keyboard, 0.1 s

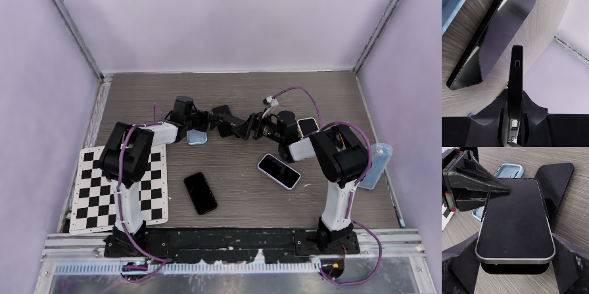R 58 870 572, -77 18 61, 61 52 60, 75. L -26 882 613, 56 58 59, 12 -76 64, 11. Camera 953, -2 87 48, 100 2 0

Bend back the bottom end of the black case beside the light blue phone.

R> r2 w1 k1 q1 l1 x16 L> r1 j1 x11
